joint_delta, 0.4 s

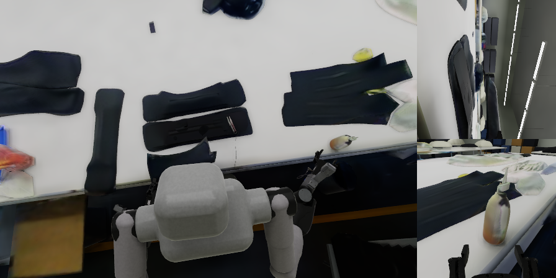R joints -50 5 36 -99 35 -18 -10, 162 -625 78, 64 -74 -19, -75 -66 1, 70. L joints 69 8 -9 -106 -86 21 -59, 164 214 109, 94 -34 5, -3 6 100, 8. Camera 29 -23 1182, 27 -3 -96, -14 -99 -1

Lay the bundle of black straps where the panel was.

R562555490600516473497501 L460485605526568412536492
